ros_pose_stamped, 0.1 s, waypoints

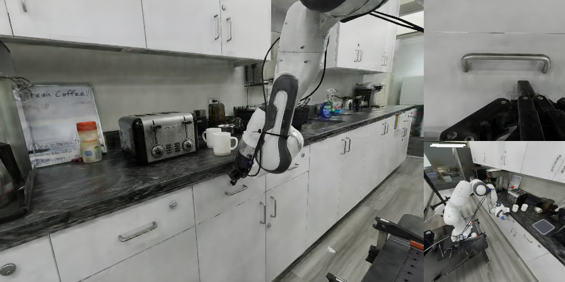R 653 -46 -89, 52 -1 -85, 1 100 -1, 0. Camera 88 477 248, 78 -59 -21, -61 -79 -5
pose: {position: {x: 0.6534, y: -0.0465, z: -0.0893}, orientation: {x: 0.002, y: 0.963, z: -0.005, w: 0.271}}
gripper: {position: 0.0000}

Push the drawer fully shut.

pose: {position: {x: 0.6378, y: -0.0422, z: -0.0774}, orientation: {x: 0.003, y: 0.959, z: -0.004, w: 0.282}}
